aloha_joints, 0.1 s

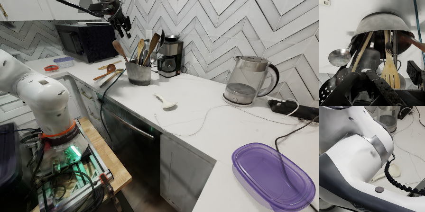R joints 17 -34 0 -131 -3 120 7, 456 135 315, 36 7 -93, -20 98 0, 50. Camera 42 -592 411, 55 60 -58, 73 -68 0
[0.296, -0.591, 0.008, -2.278, -0.049, 2.102, 0.114, 0.60]

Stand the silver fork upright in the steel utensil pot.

[0.295, -0.594, 0.009, -2.285, -0.051, 2.107, 0.117, 0.59]
